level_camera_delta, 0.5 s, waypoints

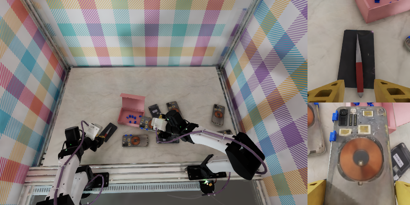R 52 882 379, -56 72 41, 20 -36 91, 72. L -278 899 321, 35 71 61, 87 -1 -49, 31. Camera 965, 2 86 52, 100 -2 0

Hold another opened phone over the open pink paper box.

R436470534516494513482 L504517508500497500501
